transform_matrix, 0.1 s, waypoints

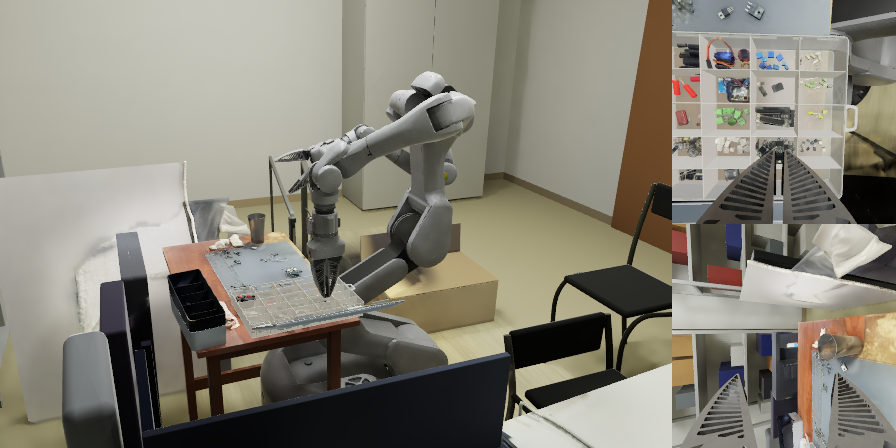R 431 -244 241, 93 1 -38, -38 -3 -93, 119. L 471 331 59, 0 1 -100, -100 -6 0, 8. Camera 949 1755 809, -32 -88 -34, -94 34 0
right matrix: 0.021 -0.376 0.926 0.431 -1.000 -0.027 0.012 -0.244 0.020 -0.926 -0.376 0.241; gripper: 0.119
left matrix: 0.065 -0.998 -0.003 0.471 -0.998 -0.065 0.007 0.331 -0.007 0.003 -1.000 0.059; gripper: 0.008

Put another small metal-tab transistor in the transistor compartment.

left matrix: 0.067 -0.998 -0.006 0.470 -0.998 -0.067 0.006 0.331 -0.006 0.006 -1.000 0.048; gripper: 0.016
